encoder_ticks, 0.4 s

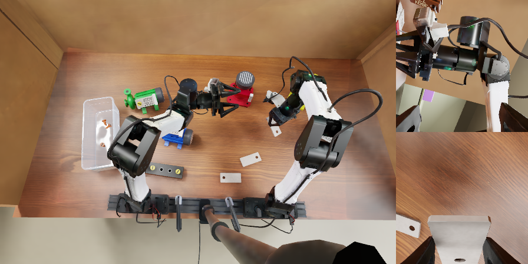R joints -9 113 88 -73 -11 -46, 336 -274 104, -11 21 -97, 55 -80 -23, 39. L joints -28 108 59 46 55 -107, 360 -95 245, 13 -99 -2, 35 3 94, 63. Camera -37 23 930, 36 2 -93, 4 -100 -1
1947,3337,3052,1216,1928,1526,39,1727,3279,2715,2574,2678,828,63

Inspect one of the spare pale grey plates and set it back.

1995,3370,3030,1263,2092,1398,29,1727,3279,2715,2574,2678,828,64
